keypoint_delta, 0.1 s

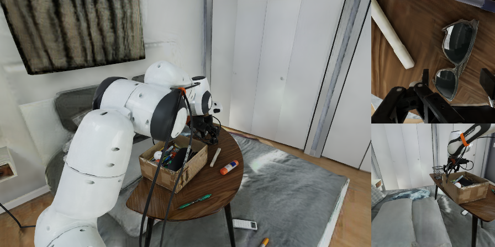R 95 543 878, 15 98 14, -70 1 71, 69. Camera 590, -2 45 89, 100 5 0

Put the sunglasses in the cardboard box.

R498518500503500499497499506
